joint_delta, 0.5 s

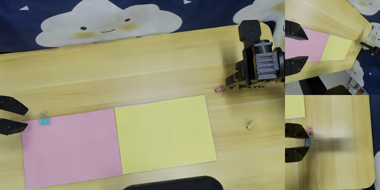R joints -52 -71 63 -109 -149 45 -73, 366 -297 58, 3 0 -100, -6 -100 0, 22. L joints 20 106 -1 -98 65 9 -79, 319 319 191, -24 -73 -64, -89 -9 45, 45. Camera 156 25 1018, 22 -3 -98, -13 -99 0

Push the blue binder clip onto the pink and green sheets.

R495510489412564520524489 L430484448392588602645501
